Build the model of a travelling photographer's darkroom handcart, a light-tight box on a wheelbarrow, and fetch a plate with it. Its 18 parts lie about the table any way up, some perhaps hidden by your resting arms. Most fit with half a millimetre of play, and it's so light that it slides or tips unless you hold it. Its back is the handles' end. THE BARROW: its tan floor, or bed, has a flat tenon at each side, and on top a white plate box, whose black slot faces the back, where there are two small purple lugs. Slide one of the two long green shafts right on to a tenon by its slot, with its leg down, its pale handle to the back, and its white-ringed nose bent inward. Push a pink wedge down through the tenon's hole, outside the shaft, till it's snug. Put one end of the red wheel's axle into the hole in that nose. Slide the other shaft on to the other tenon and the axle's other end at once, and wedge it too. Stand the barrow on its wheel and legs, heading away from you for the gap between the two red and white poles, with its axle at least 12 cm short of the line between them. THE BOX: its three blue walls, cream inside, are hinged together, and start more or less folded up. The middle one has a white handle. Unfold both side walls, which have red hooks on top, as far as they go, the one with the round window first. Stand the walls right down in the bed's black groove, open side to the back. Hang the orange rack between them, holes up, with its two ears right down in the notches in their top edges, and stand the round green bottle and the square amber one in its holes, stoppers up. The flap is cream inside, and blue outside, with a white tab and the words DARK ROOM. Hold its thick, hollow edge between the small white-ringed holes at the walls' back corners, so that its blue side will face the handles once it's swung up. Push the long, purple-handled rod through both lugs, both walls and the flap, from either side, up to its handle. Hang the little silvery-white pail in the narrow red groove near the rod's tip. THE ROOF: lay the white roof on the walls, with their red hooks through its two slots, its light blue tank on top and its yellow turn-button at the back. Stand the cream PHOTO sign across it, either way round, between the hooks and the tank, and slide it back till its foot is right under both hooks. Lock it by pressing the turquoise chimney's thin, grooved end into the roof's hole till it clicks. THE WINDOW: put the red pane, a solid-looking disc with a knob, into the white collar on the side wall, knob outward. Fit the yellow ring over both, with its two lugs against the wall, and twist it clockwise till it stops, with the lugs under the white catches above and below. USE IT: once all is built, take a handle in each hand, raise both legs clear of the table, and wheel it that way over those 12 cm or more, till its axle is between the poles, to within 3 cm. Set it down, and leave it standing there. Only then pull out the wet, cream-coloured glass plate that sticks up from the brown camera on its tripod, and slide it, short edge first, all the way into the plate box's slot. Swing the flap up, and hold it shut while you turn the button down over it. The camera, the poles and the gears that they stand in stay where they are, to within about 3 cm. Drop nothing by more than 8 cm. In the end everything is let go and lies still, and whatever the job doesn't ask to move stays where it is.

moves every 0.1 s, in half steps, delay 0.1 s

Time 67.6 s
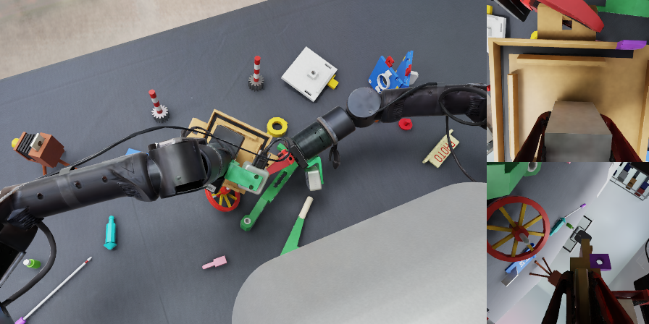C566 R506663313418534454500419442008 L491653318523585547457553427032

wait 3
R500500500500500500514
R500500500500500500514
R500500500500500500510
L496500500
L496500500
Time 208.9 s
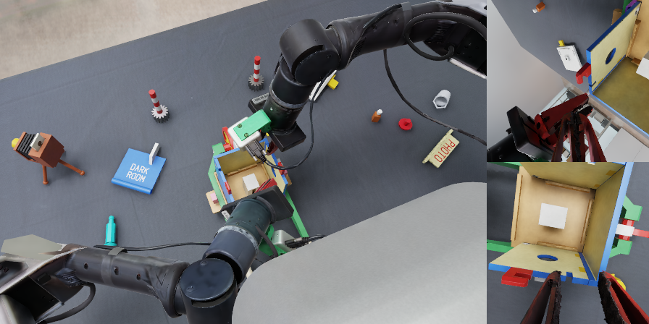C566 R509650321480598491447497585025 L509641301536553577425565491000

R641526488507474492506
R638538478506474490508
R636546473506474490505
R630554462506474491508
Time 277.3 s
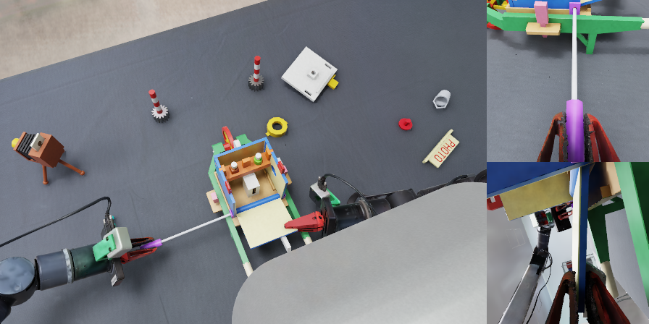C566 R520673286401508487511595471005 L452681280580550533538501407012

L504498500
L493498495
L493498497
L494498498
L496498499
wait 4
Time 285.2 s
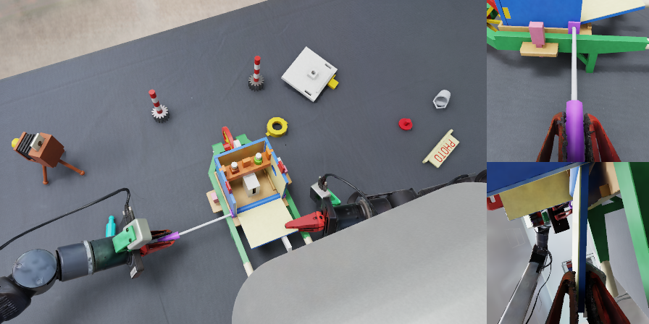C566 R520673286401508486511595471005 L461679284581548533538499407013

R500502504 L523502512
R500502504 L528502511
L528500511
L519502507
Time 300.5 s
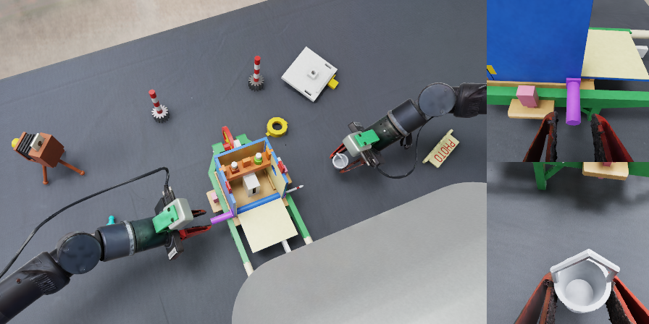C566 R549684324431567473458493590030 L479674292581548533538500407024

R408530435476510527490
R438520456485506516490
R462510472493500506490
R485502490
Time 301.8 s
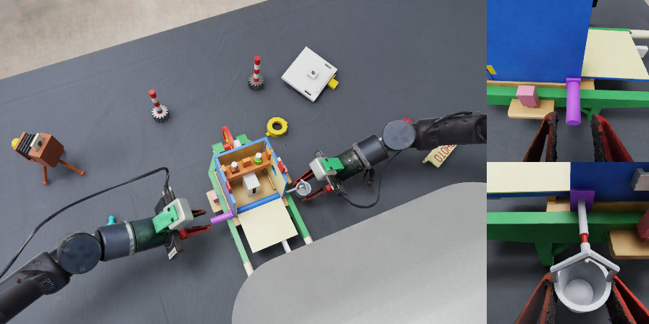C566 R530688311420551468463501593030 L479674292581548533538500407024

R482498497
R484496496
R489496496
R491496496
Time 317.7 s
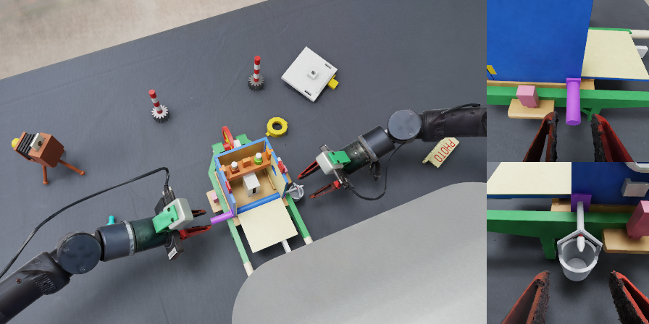C566 R534685313422551464459501591041 L479674292581548533538500407024

R507496505
R504498501
R504498501
R504498501
hold
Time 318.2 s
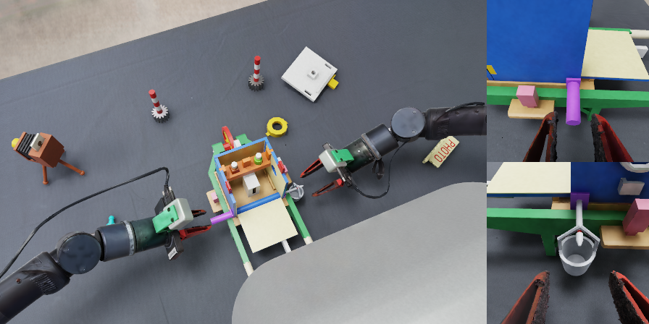C566 R535684314422551465459501591041 L479674292581548533538500407024

hold
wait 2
R507500531499512491500
R515502560499524480500
R517500587505536478500
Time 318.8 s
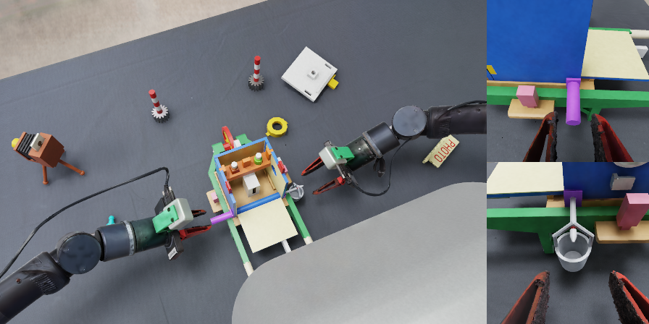C566 R536684315422552466462504592041 L479674292581548533538500407024

R516498599507542481500
R515494603508544490500
R511494606510546497500
R511498601509544504500
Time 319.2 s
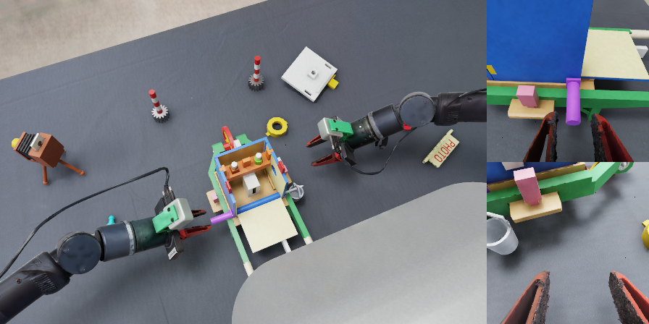C566 R538684335423563492494505600041 L479674292581548533538500407024

R512502600511542509500
R514504598511540515500
R515504597512538518500
R522512595510536519500
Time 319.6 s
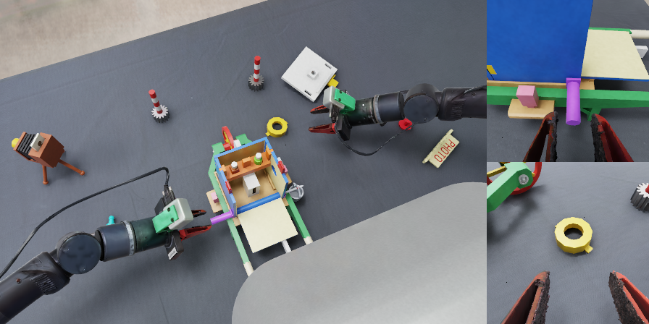C566 R540682356420556521524498597041 L479674292581548533538500407024

R520512590511532520500
R525514588509530521500
R529516587508528523500
R531516579507520520500
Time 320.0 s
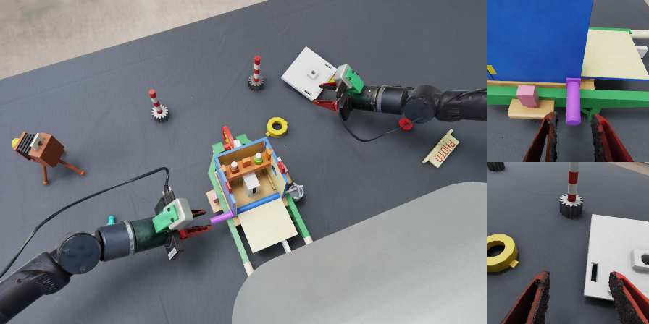C566 R546682376420541544547497588041 L479674292581548533538500407024

R532520571507514516500
R522516552504510512500
R514516534501508507500
R503510514
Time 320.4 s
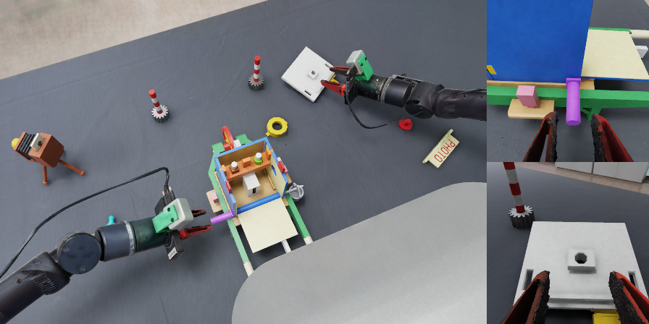C566 R553684390422531554557499582041 L479674292581548533538500407024

R497508503
R494506498
R497504497
R497504497
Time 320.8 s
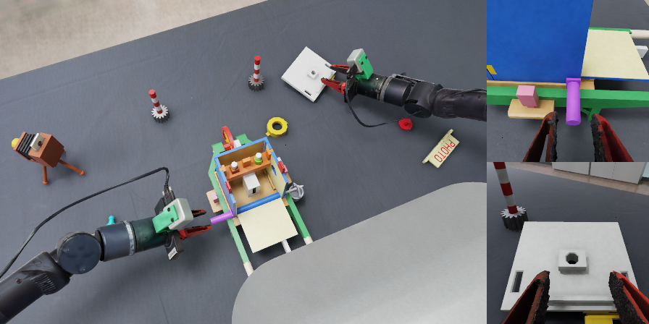C566 R553685391422530555558499581041 L479674292581548533538500407024

R497504497
R497504497
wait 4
R482502512
R464504524502498501500
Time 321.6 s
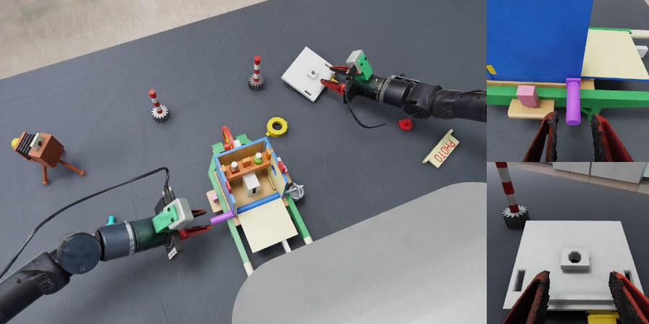C566 R553685391422530555558500581041 L479674292581548533538500407024

R450508527
R449510525
R462502519
R474500511
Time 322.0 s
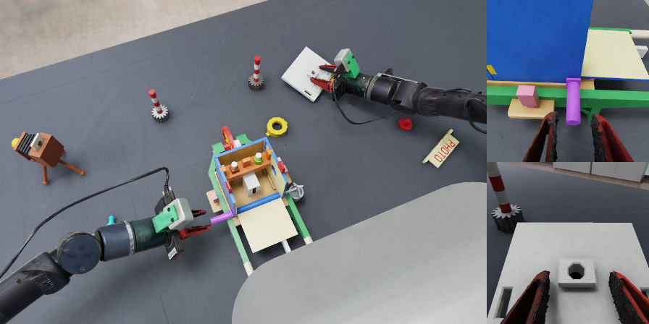C566 R547689395422531555558500582041 L479674292581548533538500407024

R489496506
R496496505
R499496504500500500460
R499496504500500500460
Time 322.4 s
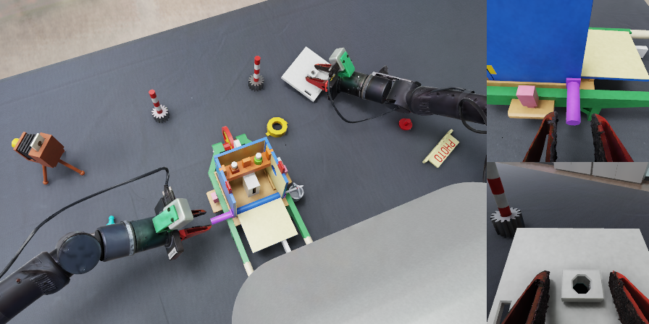C566 R544689396422530555557500582041 L479674292581548533538500407024

R497498501500500500473
R497496501500500500473
R497496501500500500473
hold
R499496502
R499496502
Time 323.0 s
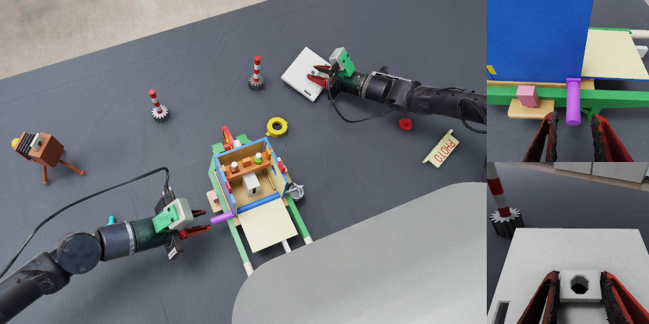C566 R544689396422530555557500582028 L479674292581548533538500407024

hold
hold
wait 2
R501480498 L492472531506494500500
R501460496 L482444560512486503500
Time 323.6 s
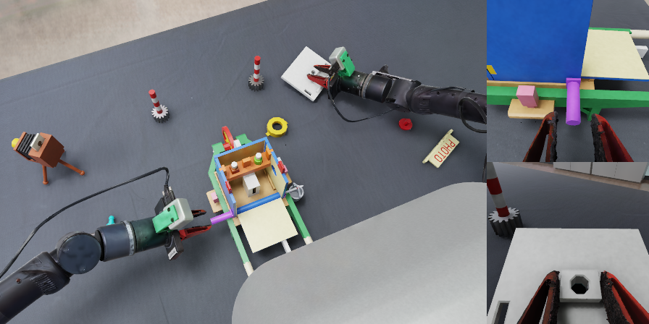C566 R544689396422531555558500582028 L479673292581548533538500408024

R492424493490502515490 L479412584520478499507
R491404494478506528490 L482398592523476496507
R469390485467502545490 L486392594523476490510
R451386476460500557490 L491390591525476486506
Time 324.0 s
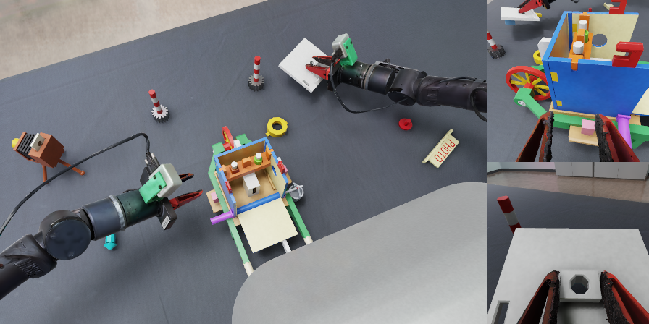C566 R540675394419526553558518579028 L474657308575542551553509416031

R436392461458494561490 L498390590526476478510
R428398449455488564490 L502390591528476473508
R431408442454484561490 L499394592530478469510
R430412439452480560490 L502396591535480471506
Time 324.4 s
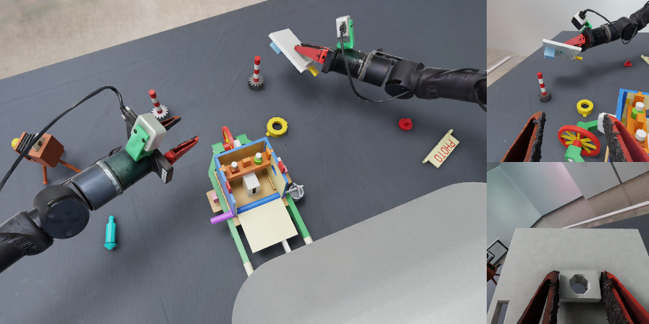C566 R530657388411508545541558570028 L473638324570522568568512427042

R429416435453476559490 L504400581539486477500
R428420432452474556490 L506404571543492485500
R433424432450472553490 L508422551535496495500
R437426431450468553490 L511442532526500500500
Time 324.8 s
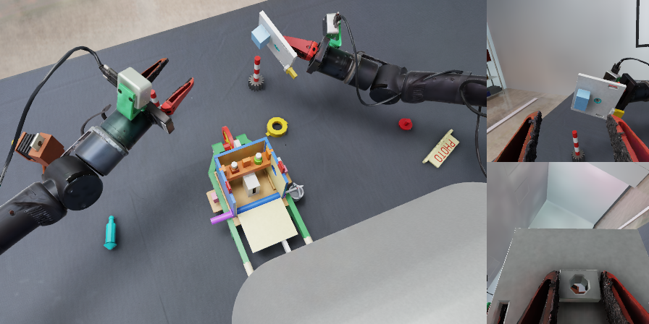C566 R516638375407482533497591541028 L471616342561489578578519441048

R439430432449466553490 L509470515513500501500
R440438435447464550490 L505490509
R437446436446462547490 L504498501
R436454440446460543490
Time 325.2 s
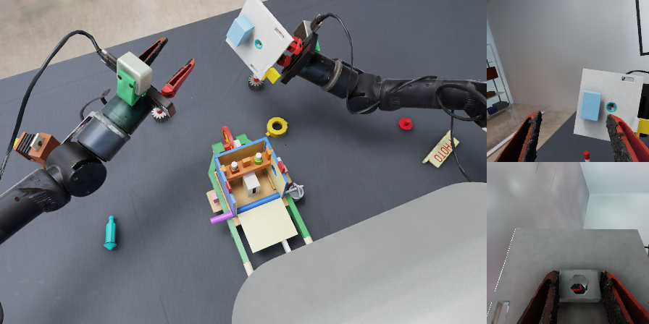C566 R506626364411462524462592506028 L472611345561483577579524443048

R433462447448462539490
R433468453450464534490
R441478463462470526490
R455486473474480517490
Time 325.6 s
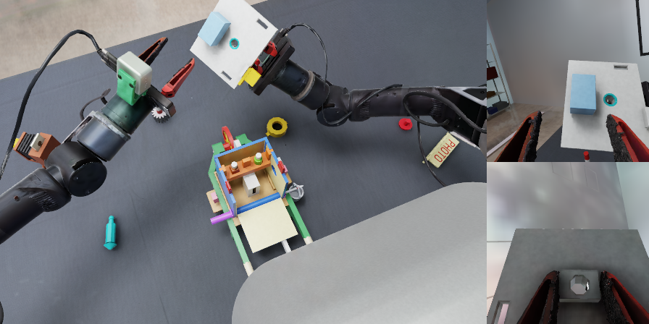C566 R493616354419445519443570458028 L472611345561482577579524443048

R475494488485490509490
R493500495494496504490
R500502500
hold
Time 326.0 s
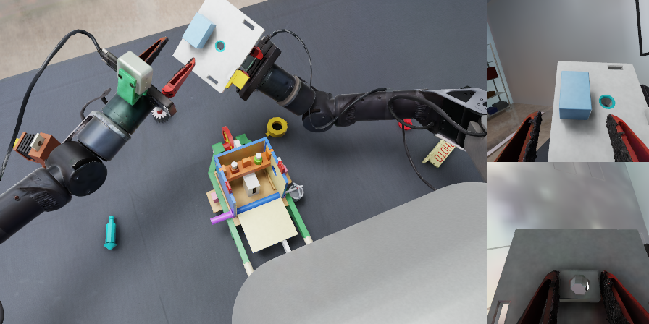C566 R488615351420442518442563448028 L472610345561482577579524443048

hold
hold
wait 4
L510500513
L520500525
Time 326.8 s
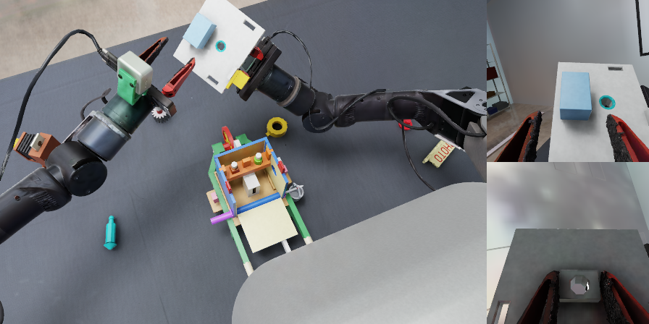C566 R489615351421442519442562447028 L472610345561482577579524443048

L530496532
L534494533497502501500
L529492529497500501495
L524494525500500500495
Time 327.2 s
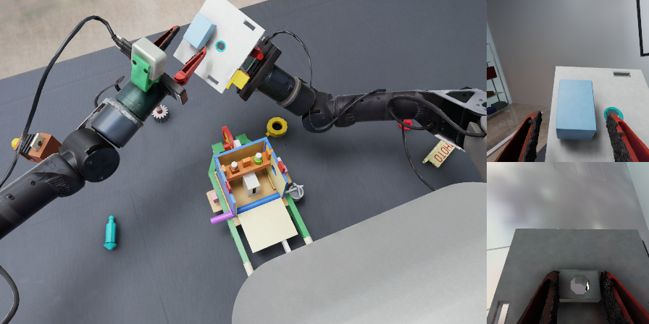C566 R489615351421442519442562447028 L477610350561483577579524443048

L519498518
L512500513
L507498505
hold
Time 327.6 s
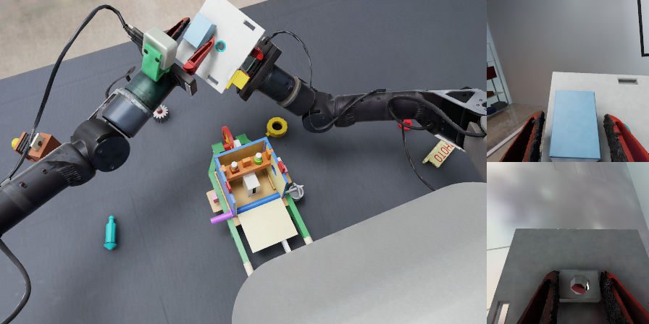C566 R489615351421442519442562447028 L480609354561483577579524443044

L497500501500500500460
L498500499500500500460
L498502499499500502471
L498502499500500500471
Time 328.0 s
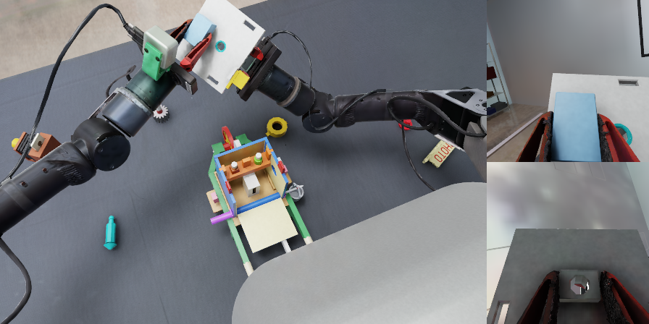C566 R489615351421442519442562447028 L480609354561483577579523443030

L500502500500500500471
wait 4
R500500500500500500514
R500500500500500500514
R500500500500500500511
hold
hold
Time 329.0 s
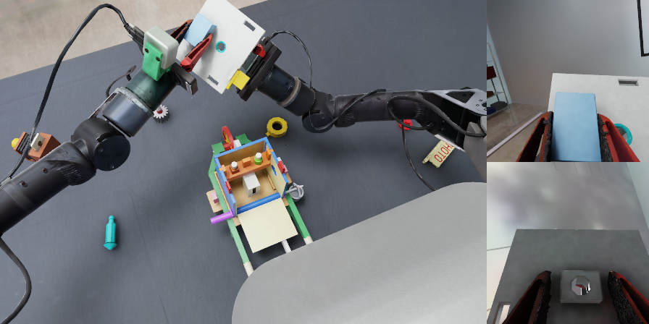C566 R489615352421442519442562447040 L480609354561483577579524443030

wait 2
R516512493
R533524487
R547532495503502499500
R555536503
R550512537503510497500
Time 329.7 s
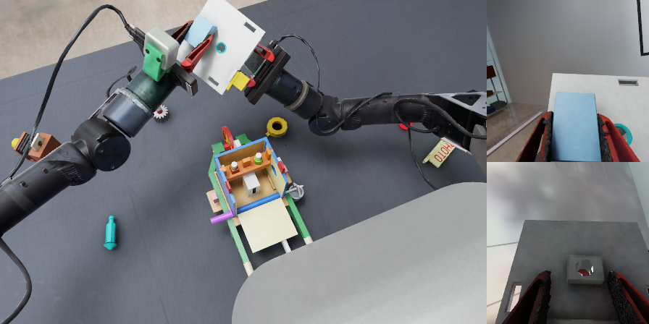C566 R494617351421441518441562448040 L481609354561483577579523443030

R543488565508516497500
R528480563509514495500 L520500471490510509490
R521476556508512497500 L542502444479518520490
R511490530503506497500 L550508419471526523490
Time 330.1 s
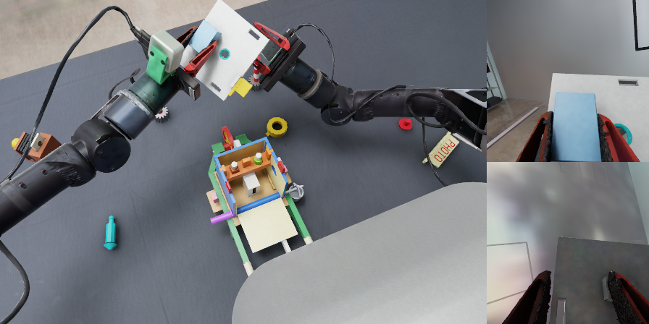C566 R500616359422441521439565455040 L484611351565491575575524438030

R506500513 L547520409464532520490
R502504505 L534552417458528518490
R504506506 L524570425455526516490
R502504505 L519592437458524520490
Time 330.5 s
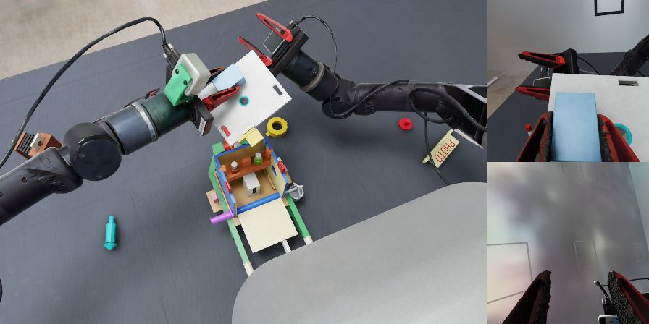C566 R501615362422441522438566457040 L493620334579520558557514419030

R503504503 L517600447461522523490
R502502501 L522594455471522525490
R502502501 L528582462480522522490
L525552476491514511490
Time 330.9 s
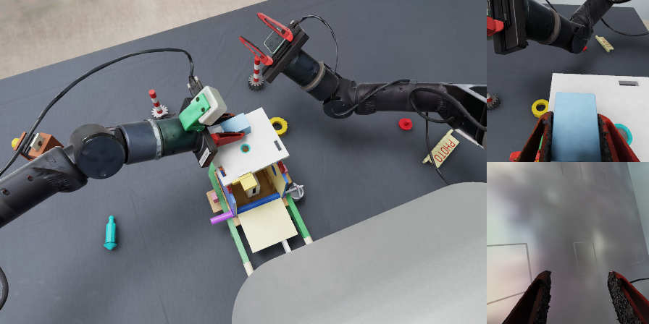C566 R501615362422442522439566457040 L496638323581545538542501409030

L515530491497506503490
L505514498
L501506498
hold
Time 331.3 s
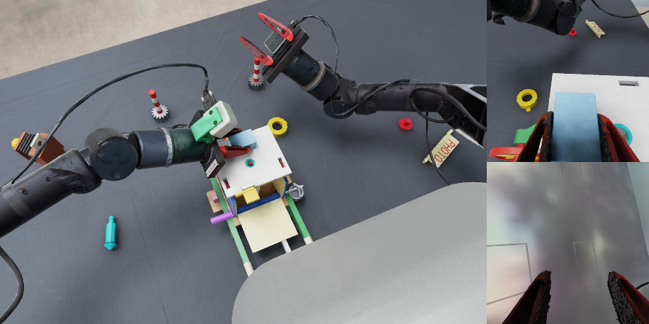C566 R501615362422442522439566457040 L498644321581549533538499407030

hold
L502502501
L504504501
L506504500
L504504500500498500490
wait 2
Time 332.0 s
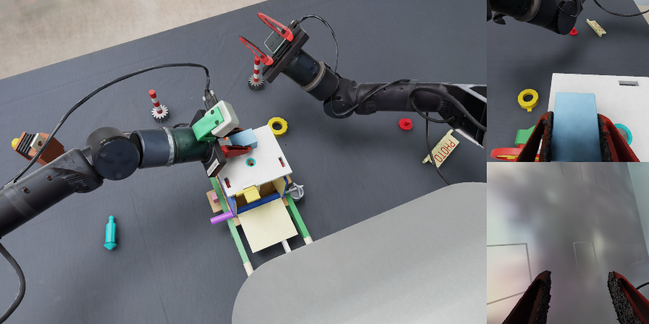C566 R501615362422442522439566457040 L499645321580549533538500408030

hold
hold
L501502498
L501502496
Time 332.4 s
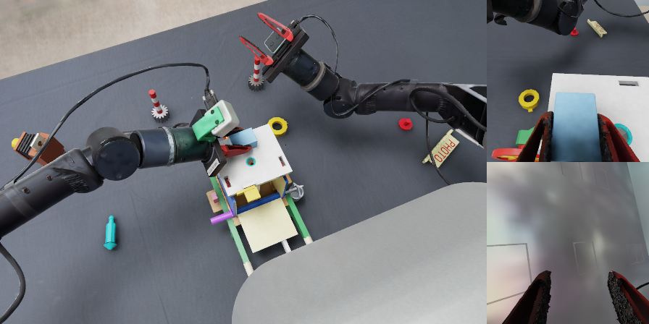C566 R501615362422442522439566457040 L499644322580549534538501408030

L500504494
L500504496
L498504499
hold
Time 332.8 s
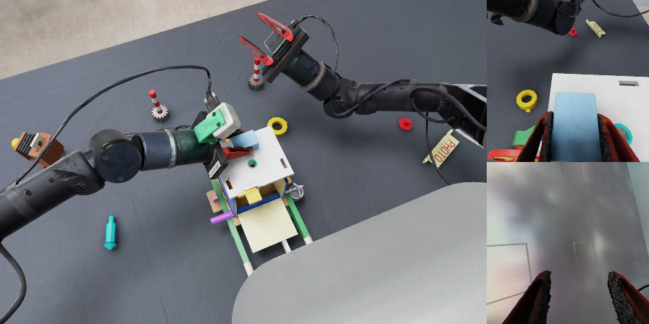C566 R501615362422442522439566457040 L499645321580549533538500408030

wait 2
L496502500
L495504502
L494504504
L497504503
hold
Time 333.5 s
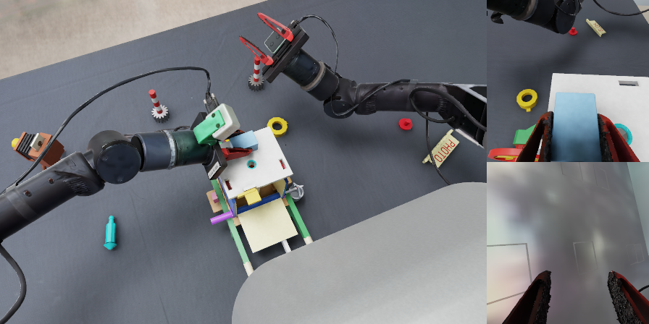C566 R501615362422442522439566457040 L499645321580549534538501408030

hold
L499502502
L499504502
L500508500
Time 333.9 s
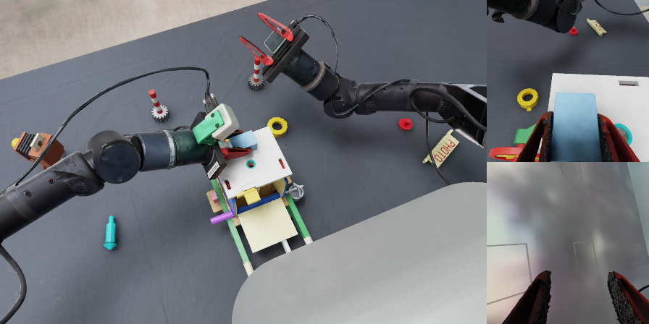C566 R501615362422442522439566457040 L499646321580549534538501408030

L500510500
L500514500
L500518500
L501520498
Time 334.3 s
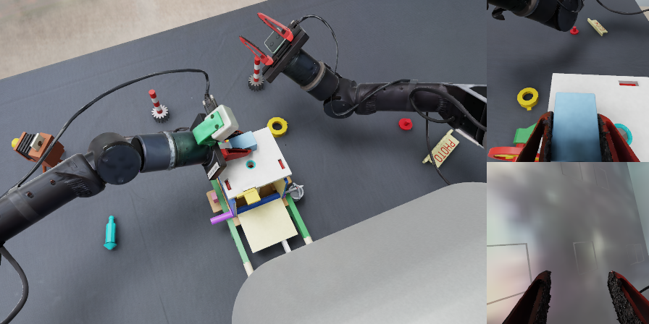C566 R501615362422442522439566457040 L499647321581548534539501408030

L499522497
L499522497
L499520497
L501516498
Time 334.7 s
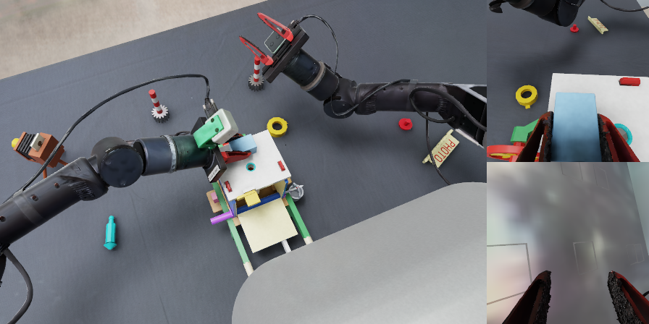C566 R501615362422442522439566457040 L498650321581548534539500408030

L501516498
L501510498
L499506497
L499504497
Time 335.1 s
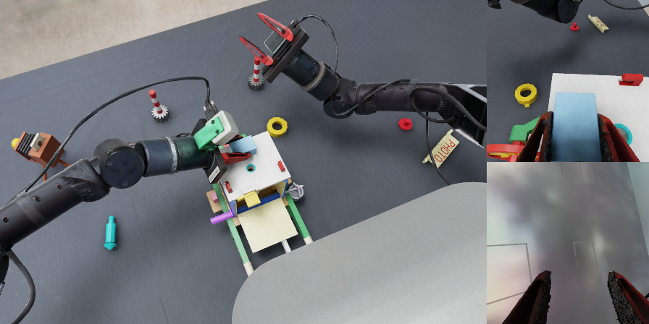C566 R501615362422442522439566457040 L499651321581548534539500408030

L499506497
L501506498
L501504498
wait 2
R533520494492500482500 L501502498
R565538488485498462500 L501500498499502502490
R610558495478502443493 L501500498499502502514
R630572505473506433493 L501500496499502502512
R633576506473510433492 L501498498499500502510
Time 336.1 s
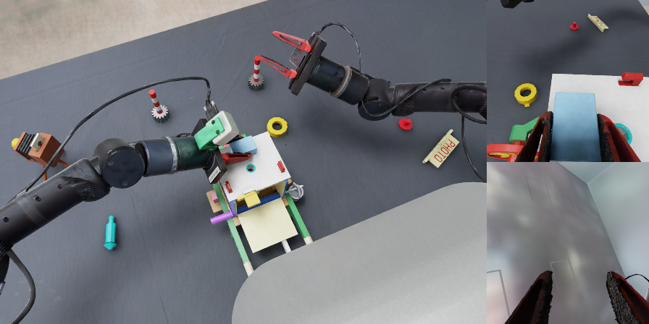C566 R512626359408472526462576447036 L499652321580549534538500408035

R629572511474512436500 L502496501
R626572508473512438495 L486486497
R625568505474514442500 L471476491
R626564499476514447495 L459472484
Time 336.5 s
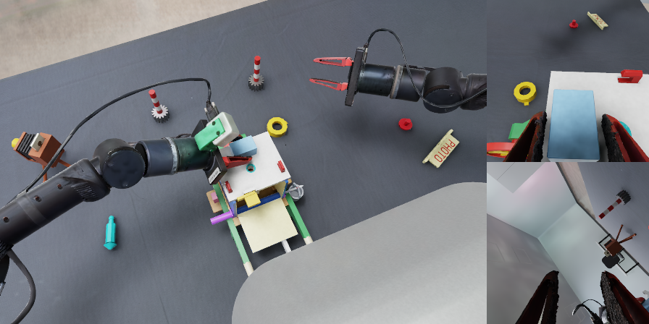C566 R536644360408523533495574433028 L498652320580550533538500408040

R623562496477514450500 L451470487
R623558489479512451495 L461476491
R623554483478512452500 L471482492
R624552477480508453500 L485488494
